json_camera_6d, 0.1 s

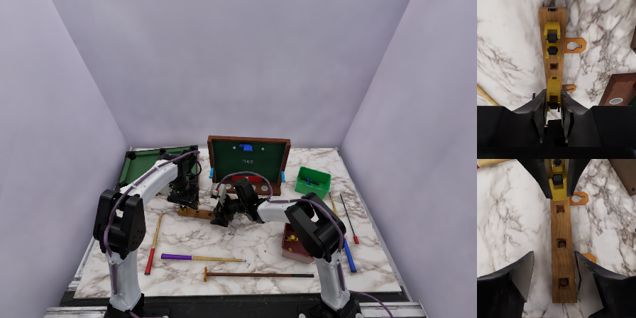R -98 228 886, -89 21 40, 16 -67 72, 57. L -176 183 871, -2 68 73, 14 -73 67, 16. Camera 840, 1 -68 -73
{"right": {"position": [-0.098, 0.228, 0.886], "rotation": [-0.421, -0.709, -0.566, 0.163, -0.673, 0.722], "gripper": 0.057}, "left": {"position": [-0.176, 0.183, 0.871], "rotation": [-0.990, -0.114, 0.080, 0.138, -0.725, 0.675], "gripper": 0.016}}

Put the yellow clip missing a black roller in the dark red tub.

{"right": {"position": [-0.071, 0.180, 0.841], "rotation": [-0.345, -0.700, -0.625, 0.210, -0.706, 0.676], "gripper": 0.058}, "left": {"position": [-0.176, 0.183, 0.871], "rotation": [-0.990, -0.113, 0.081, 0.138, -0.726, 0.674], "gripper": 0.000}}
